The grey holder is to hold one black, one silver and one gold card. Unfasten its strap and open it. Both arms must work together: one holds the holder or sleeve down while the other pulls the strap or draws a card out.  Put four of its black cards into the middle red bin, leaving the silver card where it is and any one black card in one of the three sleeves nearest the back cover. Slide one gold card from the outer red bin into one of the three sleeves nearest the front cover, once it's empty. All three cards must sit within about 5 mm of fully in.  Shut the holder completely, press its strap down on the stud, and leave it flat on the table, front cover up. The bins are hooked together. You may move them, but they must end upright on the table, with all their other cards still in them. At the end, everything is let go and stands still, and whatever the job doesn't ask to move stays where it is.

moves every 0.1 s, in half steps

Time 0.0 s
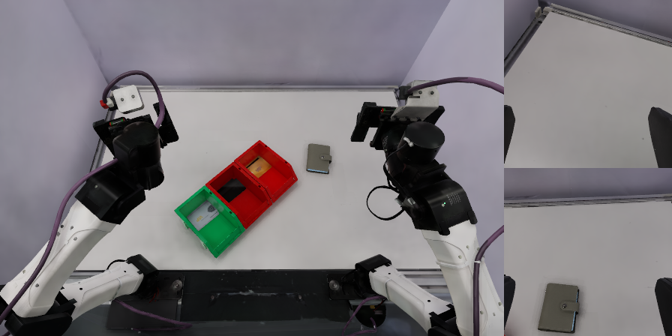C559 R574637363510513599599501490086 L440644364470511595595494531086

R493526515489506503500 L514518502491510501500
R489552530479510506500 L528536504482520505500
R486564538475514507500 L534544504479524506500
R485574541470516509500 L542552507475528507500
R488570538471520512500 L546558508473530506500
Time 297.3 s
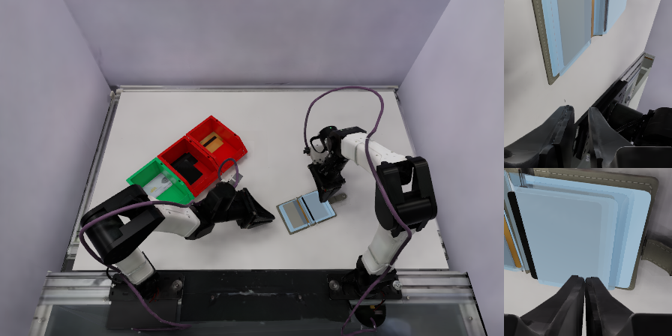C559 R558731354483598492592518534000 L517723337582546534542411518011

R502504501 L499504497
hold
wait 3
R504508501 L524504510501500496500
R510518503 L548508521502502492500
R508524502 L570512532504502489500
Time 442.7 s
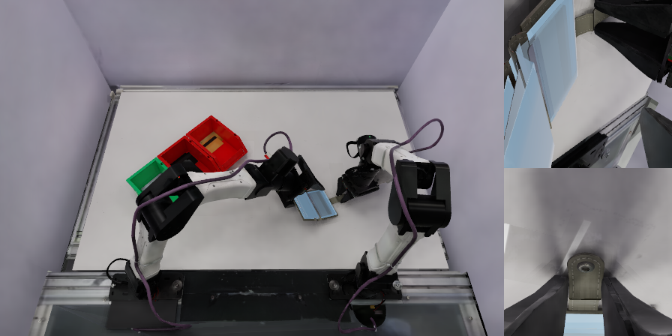C559 R576739359498600496534497406020 L549719354571564529560424524075

R501498504 L468514490501500496490
R501500504 L471504491504500495490
R503502505 L471496491504500493490
R503504503 L473492492505500491490
R503504503 L473490494505500491490
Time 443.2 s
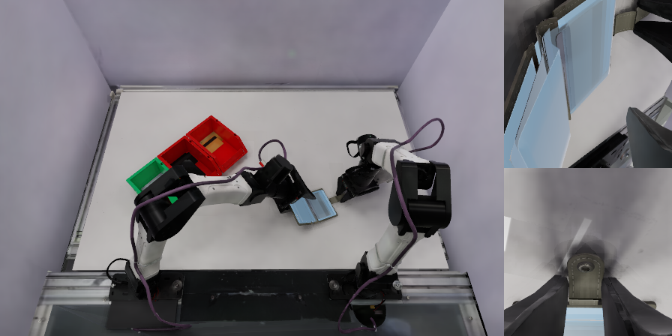C559 R576738359497600496534498406020 L545726351569566528562425524057

R503504503 L474492496505500491490
R503504503 L473494498504500493490
R503504503 L475492499504500493490
R503504503 L475490499502500492490
R502504501 L475488499502500492490
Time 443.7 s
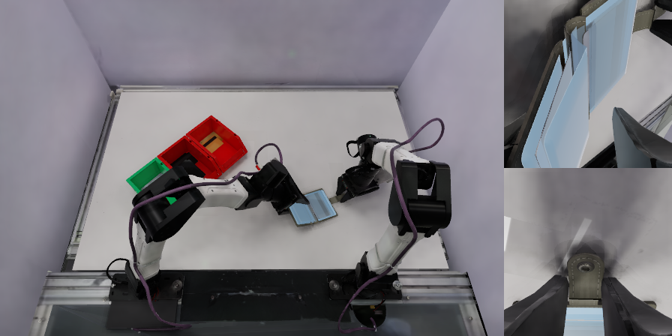C559 R576738359497600496534498406020 L542729350570566529561425524039

R502504501 L475490499502500492491
R502504501 L480488498502500492495
R502504501 L484484499502500492500
R502504501 L485480500502500492500
R502504501 L487478500502500494500
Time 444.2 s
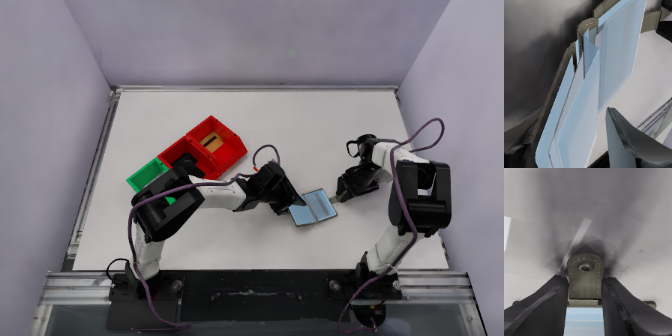C559 R576738359497600496534498406020 L541730350570565529561424524033

R502504501 L487480500502500494500
R502504501 L485480500
R502504501 L487482500
L494488500
hold
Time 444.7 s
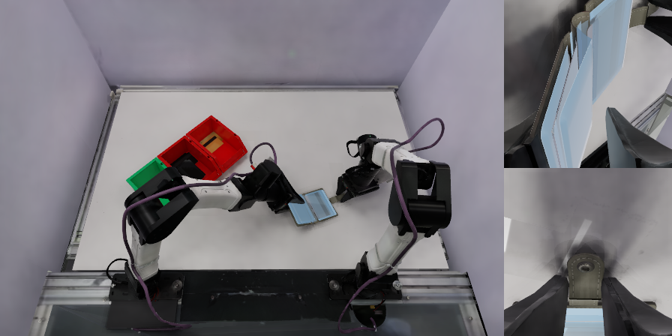C559 R576738359497600497534498406020 L539727350571563530559422523033

L501504496
L499508496
L499508497
L499506497
L501506498
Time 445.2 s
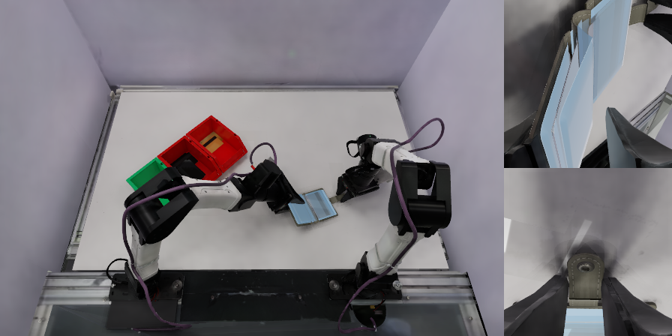C559 R576738359497600497534498406020 L539727350572563530558422523033

L501506498
L500506500
L501504498
L500504500
L500504500
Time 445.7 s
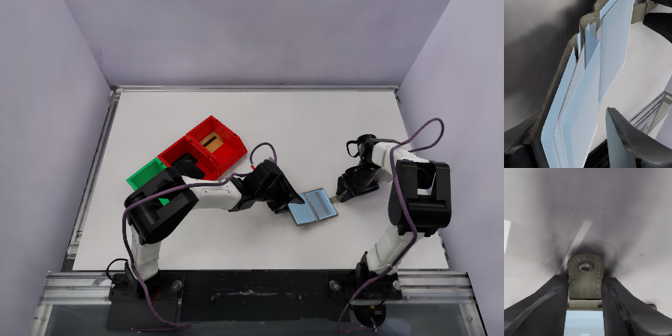C559 R576738359498600497534498406020 L539727350572563530558422523033

L500504500
L500504500
L500504500
L500504500
L498512499493500515495
L498518499489500530495
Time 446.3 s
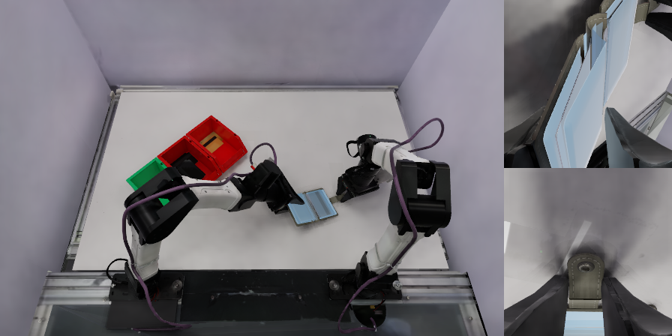C559 R576738359498600497534498406020 L539728349570565529560424524030

L500518500486500538490
L503512505485500541490
L494518498484500543492
L487526494483498547500
L484528491483498549500
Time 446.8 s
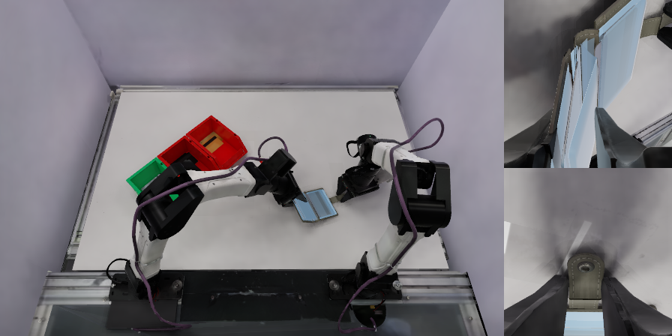C559 R576738359498600497534498406020 L542726352558578523572437529019

L482526490482498551500
L483524488482498551500
L479522487482498551500
L477520487482498551500
L477518487482500551500
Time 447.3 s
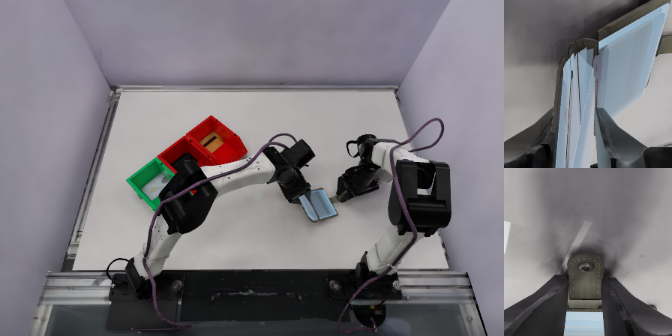C559 R576738359498600497534498406020 L544727353542589517583455533019

L475516486488500540500
L471514485490498531500
L470512482495498522500
L475508486497498518500
L482506490498498512500
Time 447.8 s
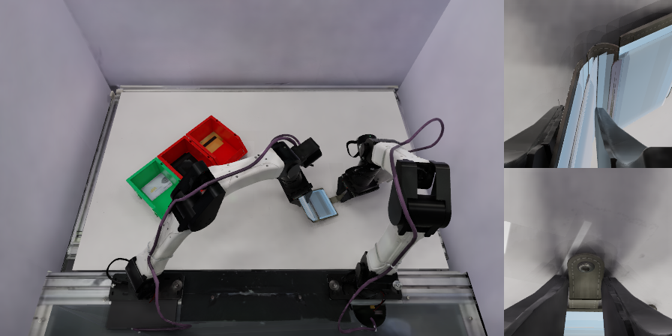C559 R576738359498600497534498406020 L543729352529595512588469535019

L488504492499498510500
L490504493498498508500
L490504493498498508500
L491504495498498506500
L491504495
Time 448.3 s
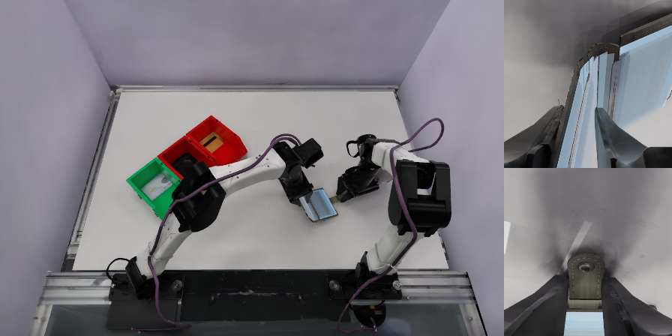C559 R576738359498600497534498406020 L543729352527595513589470534019

L491504495
L491504495
L493504496
L493504496
L493504496
L493504496
L493504496
L493504496
L493504496
L497502497497502503507
L501502498497502503507
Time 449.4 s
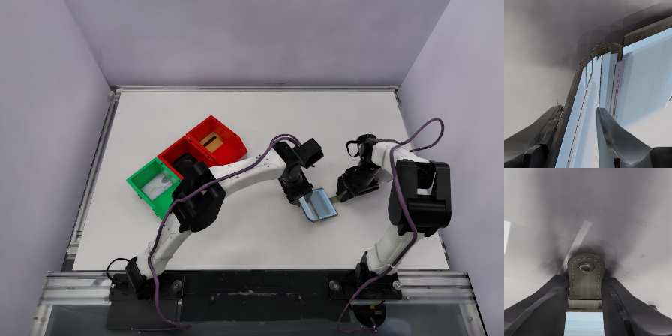C559 R576738359498600497534498406020 L542729352526596512589471535024

L506496502498502499513
L515488505502502494508
L521480507503502490512
L530472511505502485506
L529466513507502483500
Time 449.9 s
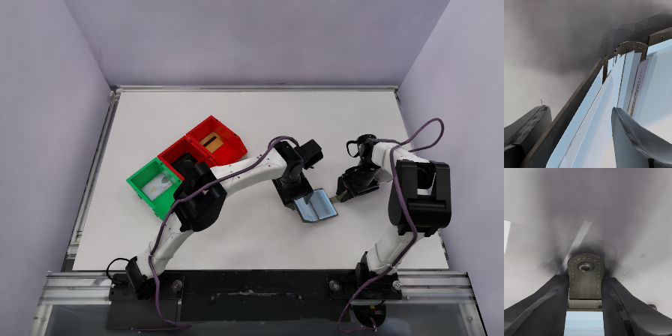C559 R576738359498600497534498406020 L540730350521597510590477536040

L533460515509502478500
L533454515510502476500
L533450515510502476500
L529452513510502476500
L529452513510502476500
L529452513510502476500
L529452515509502478500
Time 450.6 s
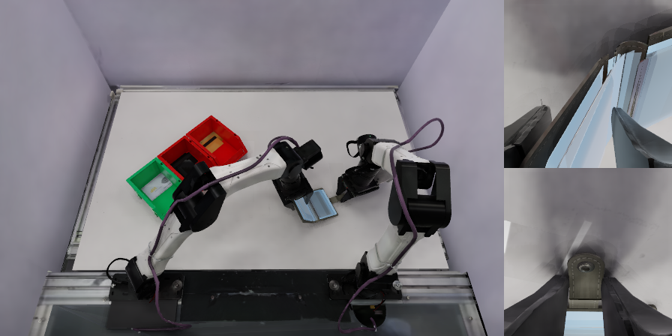C559 R576738359498600497534498406020 L540730350522597510590476536040

L529452515509502478500
L529452513509502478500
L529454513508502480500
L531464516510502482500
L528482517509500486500
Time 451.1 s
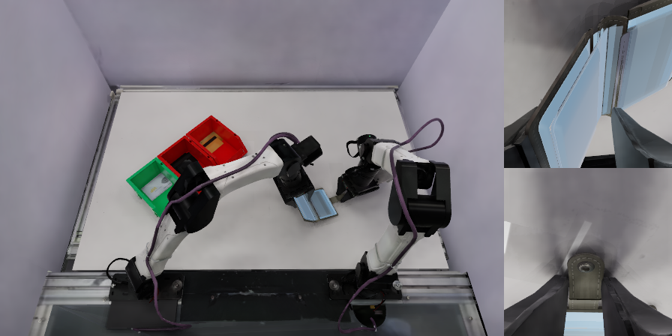C559 R576738359498600497534498406020 L541724350527595512589470535040

L522496515505500489500
L515500511504500493500
L510502507
L504506501
L500506500
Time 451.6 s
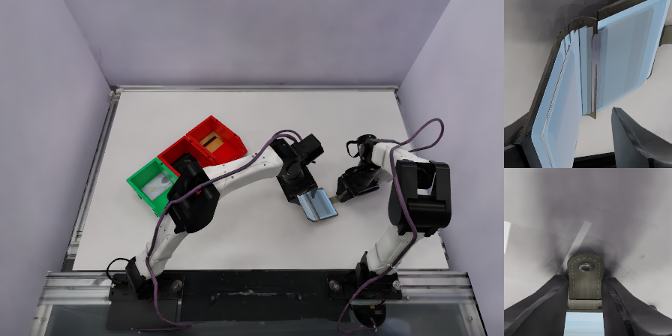C559 R576738359498600497534498406020 L544723352532594514587465534040

L497508501
L496508501
L496508501
L496508499
L496508499
L496506499
L496506499
L496506499
L508504502500500500508
L519502506502500494508
L532498510504500489514
L543494517505500483509
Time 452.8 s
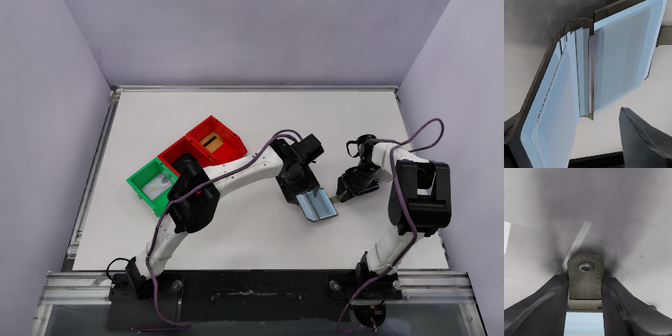C559 R576738359498600497534498406020 L545723352533593515587464534053

L552490522509500478506
L557486524510500474500
L548488519507498477500
L547490517507498477500
L544494514505498478500
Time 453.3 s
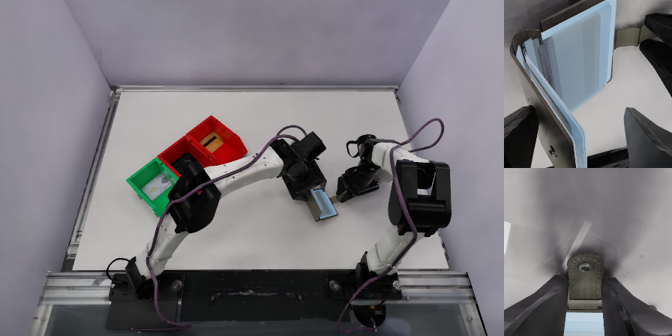C559 R576738359498600497534498406020 L551721356543588520583453531056

L543498511504498480500
L533498508503498484500
L532502506503498484500
L530506505502498486500
L530506503500498485500
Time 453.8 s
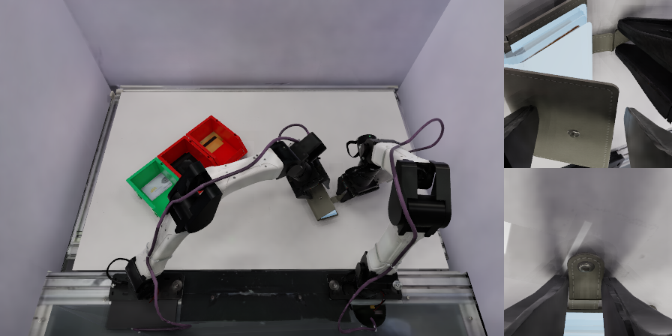C559 R576738359498600497534498406020 L554721357548585522579447529056

L534500506501498484500
L532500504501498484500
L525504501500498487500
L520506498499498491500
L516506497498500493500
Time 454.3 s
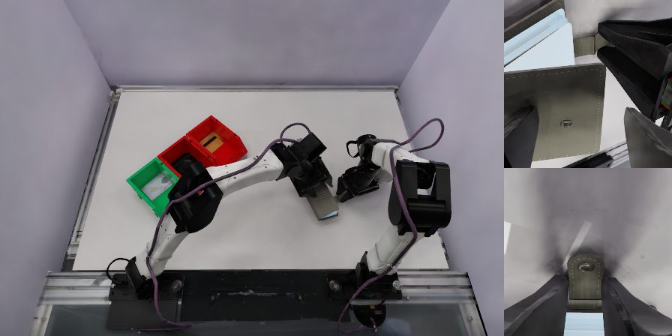C559 R576738359498600497534498406020 L557720359553581524576442528056

L514504496497500495500
L512506495
L512506495
L509506497
L508506496
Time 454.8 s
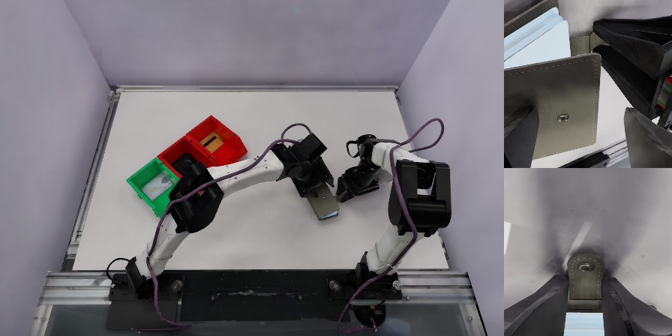C559 R576738359498600497534498406020 L558720358555580523575441529056

L505504497
hold
hold
hold
hold
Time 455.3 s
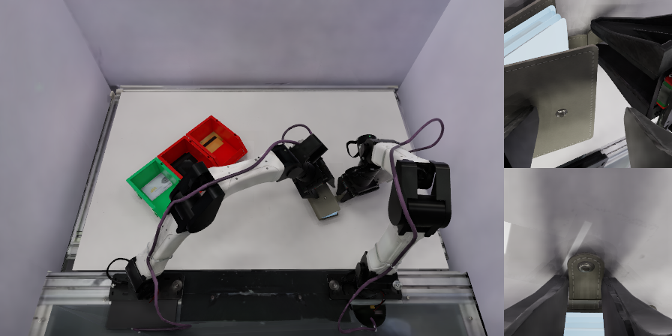C559 R576738359498600497534498406020 L559720358555580523575440529056

hold
hold
hold
hold
hold
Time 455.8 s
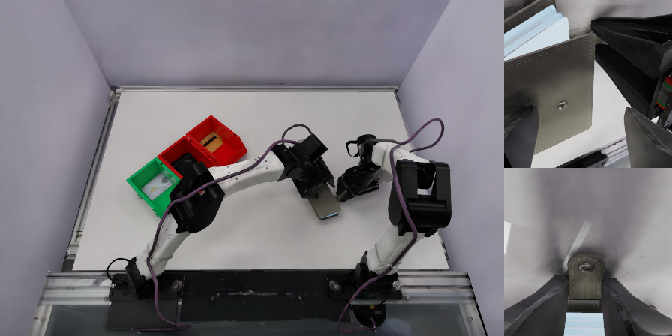C559 R576738359498600497534498406020 L559720358555580523575440529056

hold
hold
hold
hold
hold
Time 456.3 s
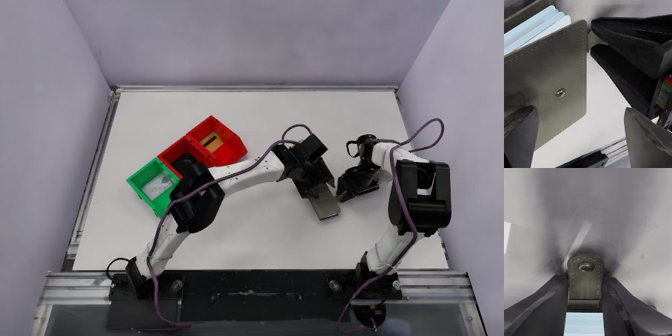C559 R576738359498600497534498406020 L559720358555580523575440529056

hold
hold
hold
hold
hold
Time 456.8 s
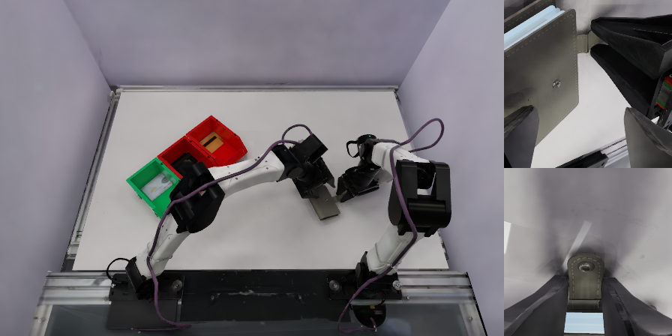C559 R576738359498600497534498406020 L559720358555580523575440529056

hold
L494510498501500498495
L489518495501500496495
L487522494502498494490
L494502498505500491490
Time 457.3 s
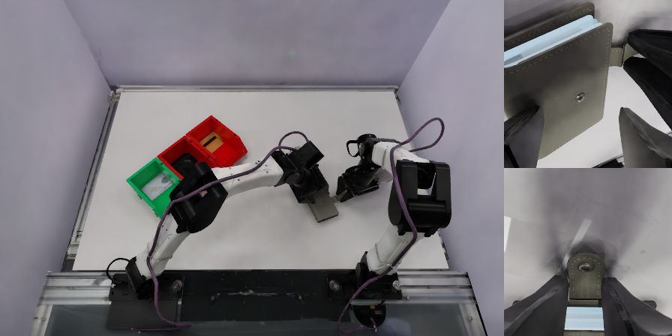C559 R576738359497600497534498406020 L556728356553582522576443530047

R503504499 L501482504508500488490
R503504499 L503484505508500488490
R503504499 L499488504507500490490
R503504499 L497492503505500489490
R503504499 L495496503505500491490
